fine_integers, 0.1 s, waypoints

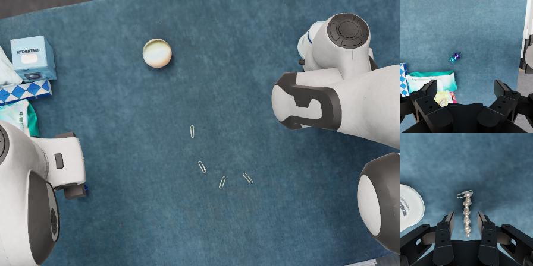R 467 -290 33, 0 0 -100, -96 28 0, 36. L 332 247 301, -1 2 -100, -100 3 1, 85. Camera 156 35 1248, 22 -5 -97, -23 -97 0
46684,-29003,3330,-18882,25064,-52,3616,33225,24748,30136,-21853,22487,290,8495

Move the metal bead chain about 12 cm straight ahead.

46197,-28887,9330,-18896,25102,-2,3623,33220,24747,30132,-21854,22488,291,8497
